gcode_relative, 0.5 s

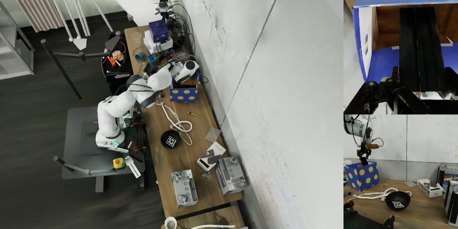R 597 448 279, 2 37 -93, -100 9 1, 65. Camera 378 -762 1980, 3 46 -89, 100 -8 0

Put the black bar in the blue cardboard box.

G91 G1 X0.2 Y-0.1 Z-60.4 A-2.0 B0.2 C-0.1 S25.5
